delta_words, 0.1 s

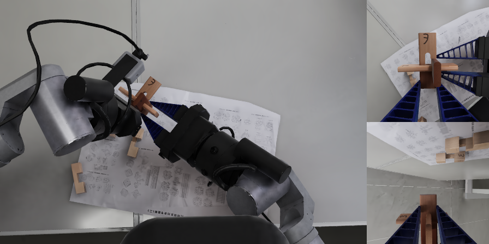R -68 1005 228, -69 45 56, -61 6 -79, 28. L -105 979 220, 30 93 22, 79 -11 -60, 27. Camera 1129, 0 98 20, 100 0 0

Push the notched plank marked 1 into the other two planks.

R left 8 down 1 away 5 tipaway 0 close 28 L close 27
